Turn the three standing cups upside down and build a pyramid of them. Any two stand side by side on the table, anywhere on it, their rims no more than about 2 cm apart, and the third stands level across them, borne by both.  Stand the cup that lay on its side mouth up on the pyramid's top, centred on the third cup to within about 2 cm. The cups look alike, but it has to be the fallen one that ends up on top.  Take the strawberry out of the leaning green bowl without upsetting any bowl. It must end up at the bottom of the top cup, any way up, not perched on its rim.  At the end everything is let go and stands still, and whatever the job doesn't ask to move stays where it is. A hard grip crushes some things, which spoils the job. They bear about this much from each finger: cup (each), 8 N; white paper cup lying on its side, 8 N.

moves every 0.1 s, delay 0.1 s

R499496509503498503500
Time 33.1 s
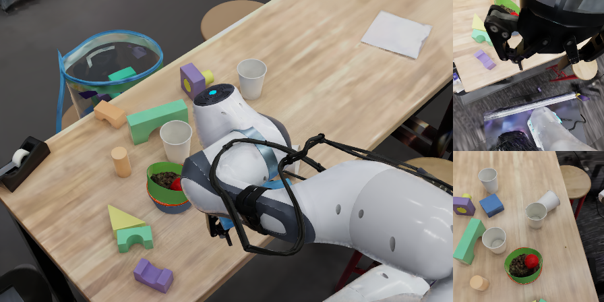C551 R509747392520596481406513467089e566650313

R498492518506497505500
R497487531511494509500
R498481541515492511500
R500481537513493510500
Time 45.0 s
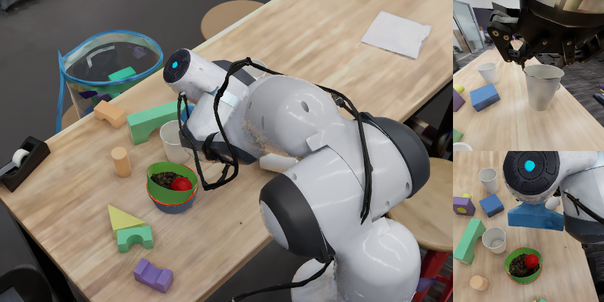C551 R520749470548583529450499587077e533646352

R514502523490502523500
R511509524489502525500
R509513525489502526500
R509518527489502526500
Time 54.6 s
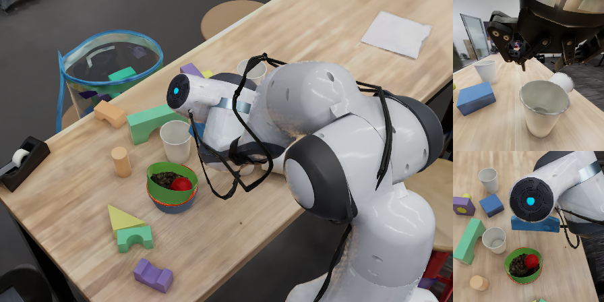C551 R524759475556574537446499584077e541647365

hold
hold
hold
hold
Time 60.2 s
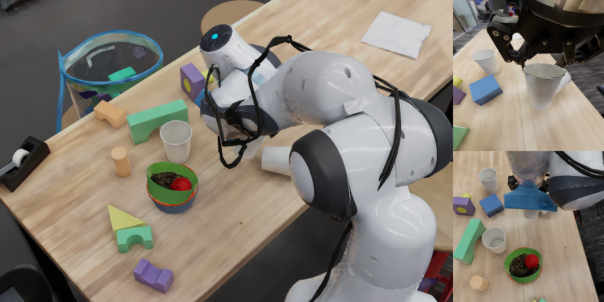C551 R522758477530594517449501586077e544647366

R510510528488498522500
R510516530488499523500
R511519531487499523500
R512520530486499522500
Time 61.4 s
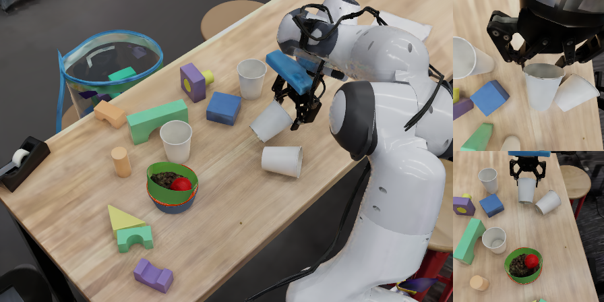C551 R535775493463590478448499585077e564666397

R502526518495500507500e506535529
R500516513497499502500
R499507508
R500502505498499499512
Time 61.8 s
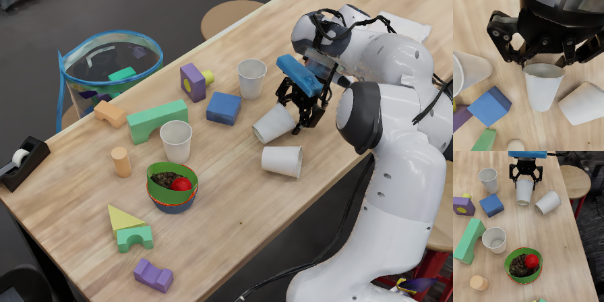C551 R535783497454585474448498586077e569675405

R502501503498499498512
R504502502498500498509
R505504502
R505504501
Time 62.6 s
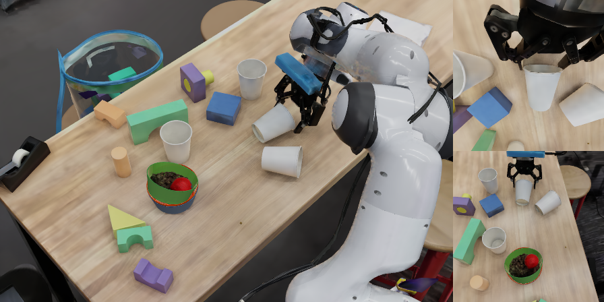C551 R536783498455585473447499585089e568677406

hold
R497492497504501493500
R494486495509501486500
R491480492513500480500
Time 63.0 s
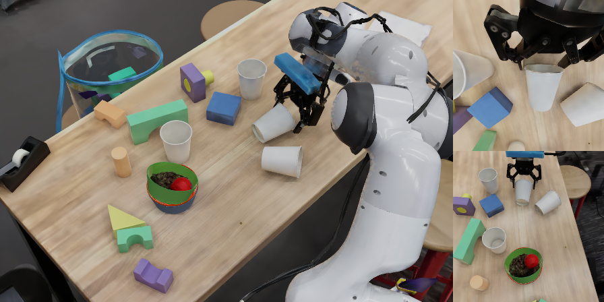C551 R535783499456586474448499585089e567676406

R490475485515500475500
R491478479516500474500
R495483476517500473500
R498489474517500474500
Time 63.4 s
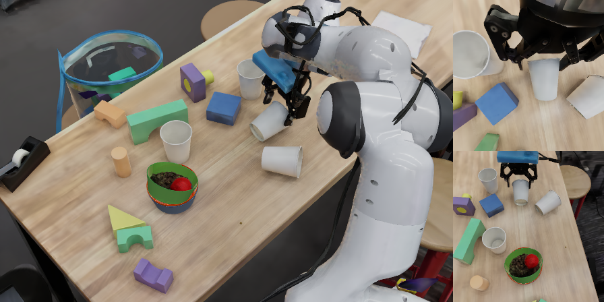C551 R529777500474595485448500585089e559668400

R499493474517500474500
R499494475517499475500
R498494477517499476500
R496494478517499477500
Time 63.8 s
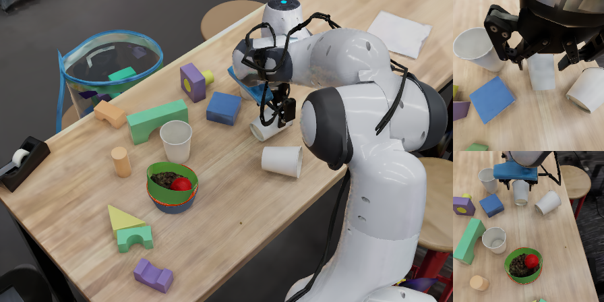C551 R527775496500600499448501585089e551660391

R495495479517499477500
R497496482513498484500
R496497483512498486500
R497497485512497487500
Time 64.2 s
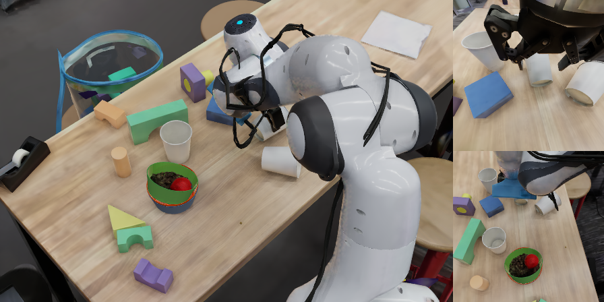C551 R524774493522597511449502586089e545656386

R497498486512497487500
R494499485511497488500
R493499484511497488500
R494498484510497487500
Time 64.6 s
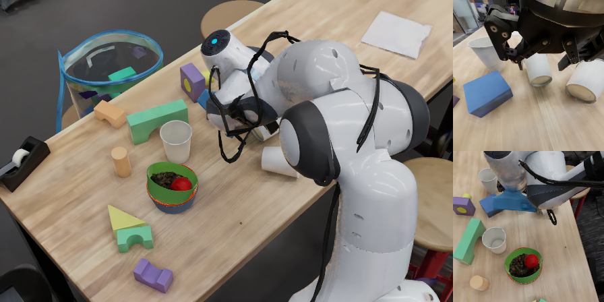C551 R523774492536591520449501586089e542656384

R497498484508497489500
R499498485505497493500
R501498487502497496500
R503498489501497498500
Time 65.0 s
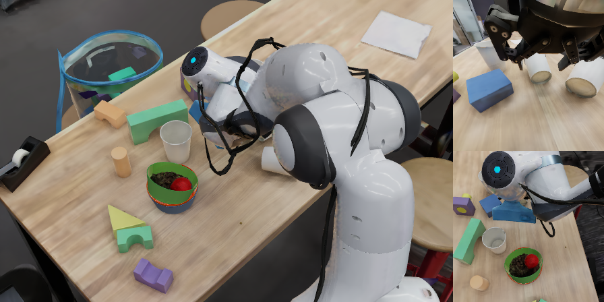C551 R521774491544586527449500586089e540656384

R503498489501497499500
R502498489501497499500
R501498489501497499500
R499499492
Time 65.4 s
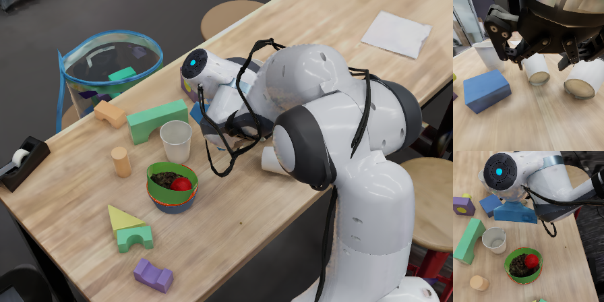C551 R522773490545585527448500586089e540655383

R497500495
R497501498
R497502501
R498502502
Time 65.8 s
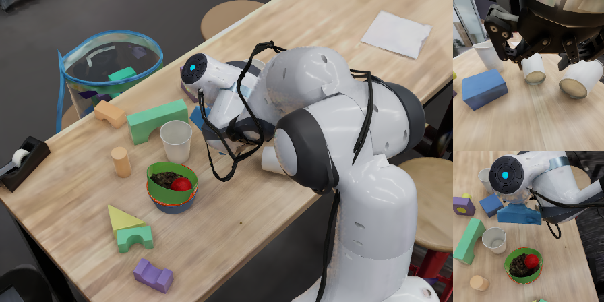C551 R522772488545584529447500585089e540654380

R499502503
R500502503
R500502502
R500502502
R500502502
R500502502
R500502502
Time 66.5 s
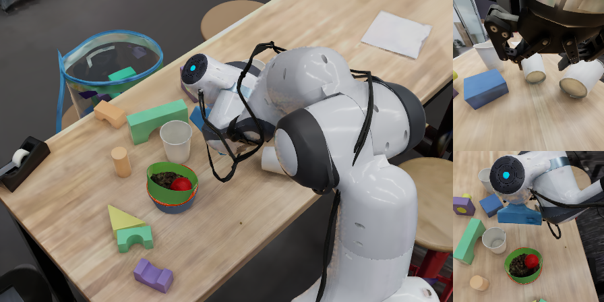C551 R522773488545585529447499585089e540654380

R499502502
R499501502
R499501502
R499500502
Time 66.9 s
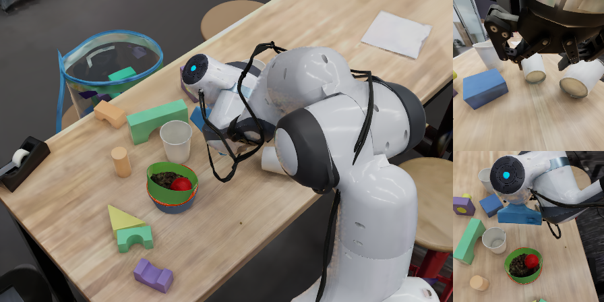C551 R522773488545585529447499585089e540654381

R499500502
R499499502
R499499502
hold
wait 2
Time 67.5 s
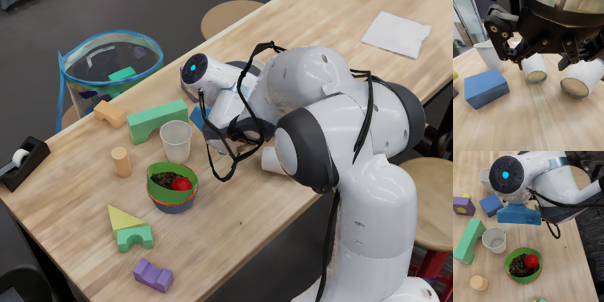C551 R521773488544585529447499585089e540654381

R497504503499495500500
R493509505499489500500
R494512505499490500500
R497515502499492500500
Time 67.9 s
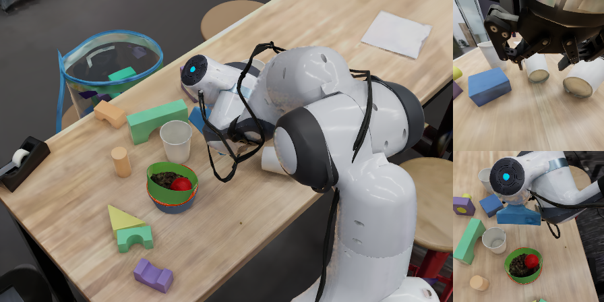C551 R520774490543585531443498582089e540654382

R500511499498495500469
R501506498498497500469
R502502497499498500473
R502499498499498500483
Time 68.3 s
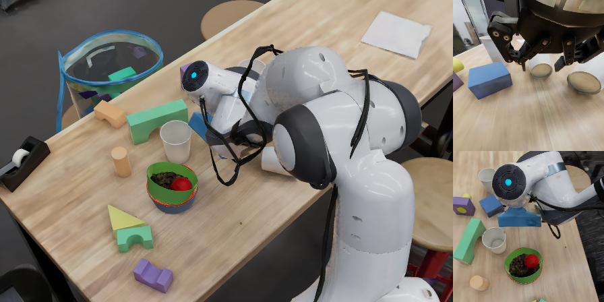C551 R519777490542585532441499580071e540656384

R501499498499498500493
R501499498
R502499498
R502499497
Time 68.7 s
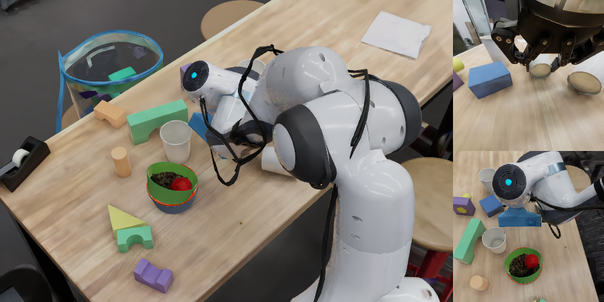C551 R519777490542585532440499580059e540656384

R502499497
R501499497
R501499496
R501499497
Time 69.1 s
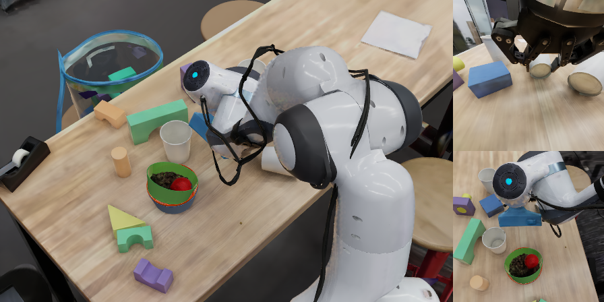C551 R519778491541585532439500579058e540656384

R505498500
R509496504
R512496507
R513496508
R508502506
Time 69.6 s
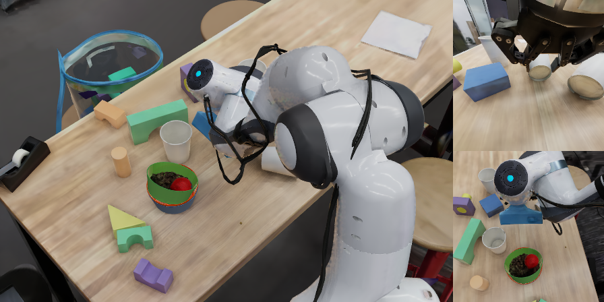C551 R522777491541585532439500579058e541655383

R504507504
R500511502
R498515501
R498515501
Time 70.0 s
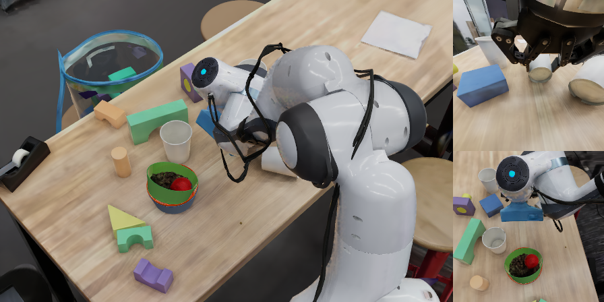C551 R524777492541585532439499579058e541655384

R498515501
R498515501
R498514501
R498501501
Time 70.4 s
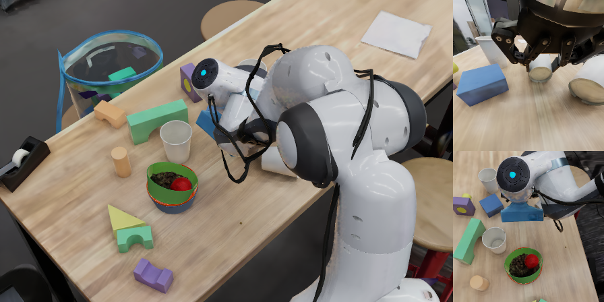C551 R524777492541585533438500579059e541655384

R497487500
R495484498497501504500
R492481495495501507500
R490477492491501513500
R488475490488501517500
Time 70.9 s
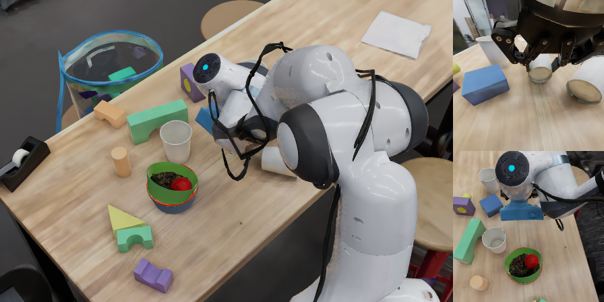C551 R522776491538588529439500579059e542654382

R487474489486501520500
R487473488485501521500
R485474488485500521500
R484474487484500521500
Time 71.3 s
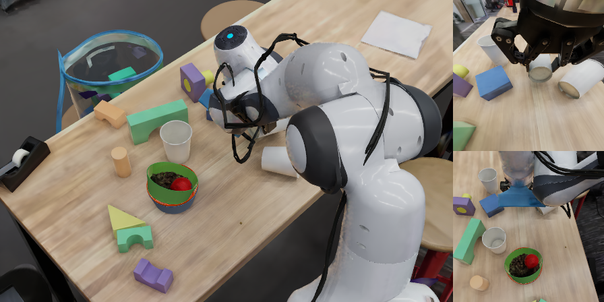C551 R519770488518597517441497580059e544652378

R483475485483500521500
R481474484482500521500
R480473484482500522500
R479473485482500522500
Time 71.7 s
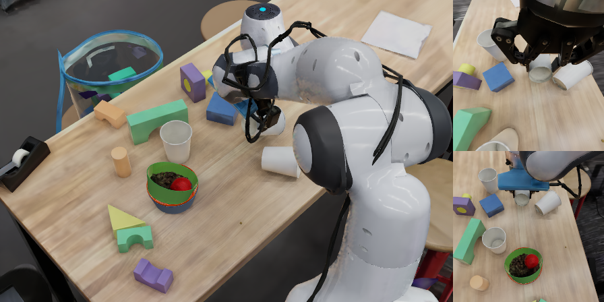C551 R516765484497600502442496582059e547651377

R479473485482500523500
R478473485482499523500
R477476486481499524500
R476480488481499525500
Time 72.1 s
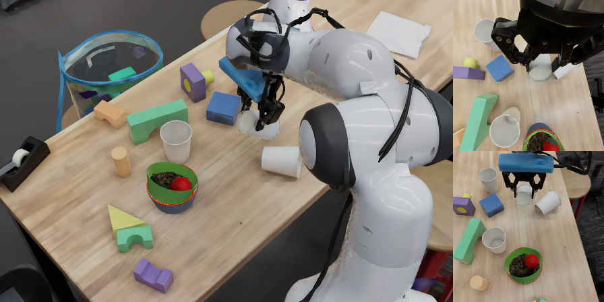C551 R513758479475596487444497583059e549651377

R476488490481499525500
R476494490481499525500
R476501491481499526500
R476504491481499526500
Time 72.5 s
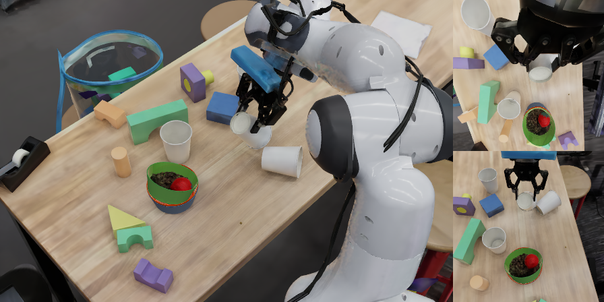C551 R508756474455585473446498584059e552654382

R477505491482499526500e514526538
R478504492483499525500e513527536
R482500496487499520500
R484498497488499517500
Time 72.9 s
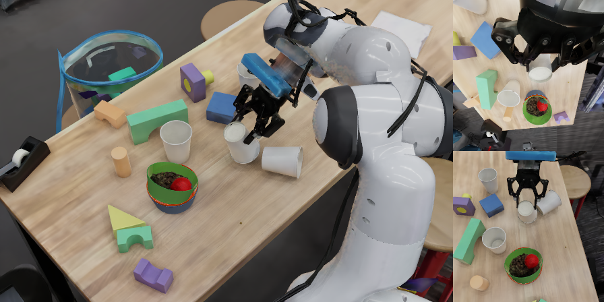C551 R504761470437567461447499585059e556659390

R485495498489499515500
R486493498490499515500
R488493498491499514500
R490491500493499511500
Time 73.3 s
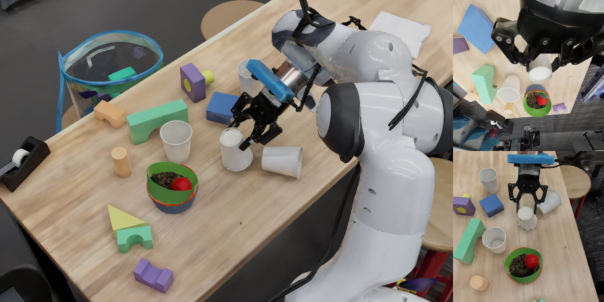C551 R501764468429556457448500585059e559664395

R490491500493499511500
R489491500492499512500
R489491499492499512500
R491491501494499510500
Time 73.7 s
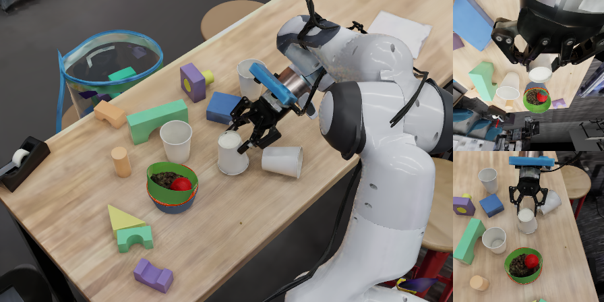C551 R500765467425548454448501585059e560666398

R493490502496498508500
R493487503497498506500
R493485504497498505500
R493485503497499505500
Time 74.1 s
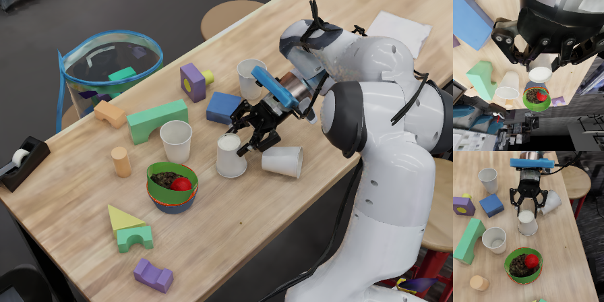C551 R500766466424544453448501585059e561668400

R493486503497499505500
R495489503498499504500
R497494502
R498497502
